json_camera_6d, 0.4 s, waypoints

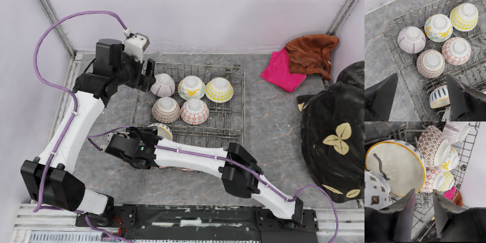R -101 36 932, -7 -39 92, 6 -92 -38, 29. L -126 -151 865, 43 -37 82, 86 43 -26, 73. Camera 978, -2 -48 -88
{"right": {"position": [-0.101, 0.036, 0.932], "rotation": [-0.996, -0.028, -0.089, 0.060, -0.922, -0.383], "gripper": 0.029}, "left": {"position": [-0.126, -0.151, 0.865], "rotation": [0.254, -0.823, -0.508, 0.864, 0.429, -0.263], "gripper": 0.073}}

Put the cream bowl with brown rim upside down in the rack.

{"right": {"position": [-0.101, 0.031, 0.936], "rotation": [-0.992, -0.054, -0.112, 0.091, -0.930, -0.356], "gripper": 0.028}, "left": {"position": [-0.127, -0.151, 0.863], "rotation": [0.258, -0.818, -0.514, 0.861, 0.436, -0.261], "gripper": 0.074}}
